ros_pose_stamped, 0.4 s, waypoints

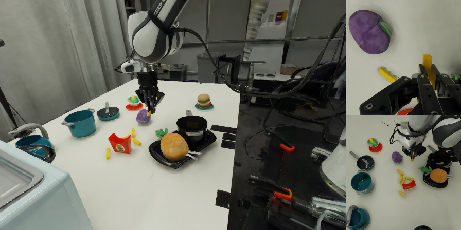R 627 28 105, 3 -2 -100, -100 -5 -3, 11. Camera 183 480 407, 53 -71 -47, -82 -57 -6
pose: {position: {x: 0.6272, y: 0.0282, z: 0.1046}, orientation: {x: -0.724, y: 0.690, z: -0.018, w: 0.002}}
gripper: {position: 0.0111}

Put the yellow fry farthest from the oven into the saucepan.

pose: {position: {x: 0.4853, y: 0.0145, z: 0.1390}, orientation: {x: -0.723, y: 0.690, z: -0.031, w: 0.034}}
gripper: {position: 0.0001}
